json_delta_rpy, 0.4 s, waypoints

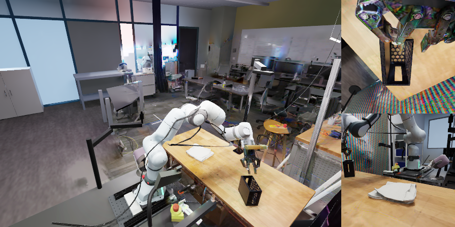R 561 -350 166, -35 -56 -75, 85 -53 0, 40. Camera -402 -784 1000, 51 76 -40, 83 -56 0

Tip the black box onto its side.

{"arm": {"position": {"x": 5.3, "y": -7.9, "z": 1.7}, "rotation": {"roll": -0.3, "pitch": 0.4, "yaw": 0.9}}}
